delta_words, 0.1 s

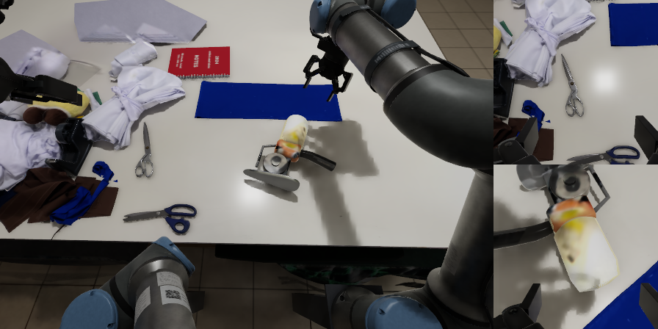R 227 575 572, -34 86 -39, -75 1 67, 88. L -363 322 313, -1 86 51, 100 3 -3, 87. Camera 765, -1 88 47, 100 1 0

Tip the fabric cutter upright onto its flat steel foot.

R left 17 down 30 away 32 ccw 16 tipleft 1
